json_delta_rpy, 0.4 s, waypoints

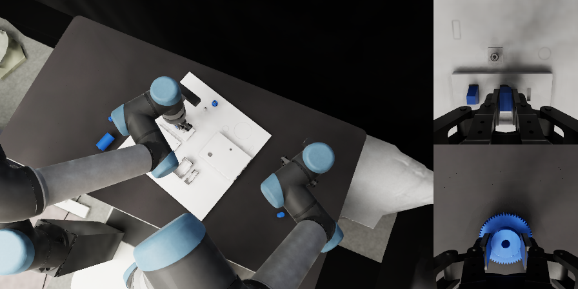R 521 -400 49, 0 0 -100, -30 -95 0, 30. L 537 23 42, 0 0 -100, -29 -96 0, 12. Camera 269 -231 1130, 22 9 -97, 39 -92 0

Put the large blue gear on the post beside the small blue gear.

{"right": {"grip": 0.00}, "left": {"position": {"x": 0.0, "y": 0.0, "z": -4.5}, "grip": 0.00}}
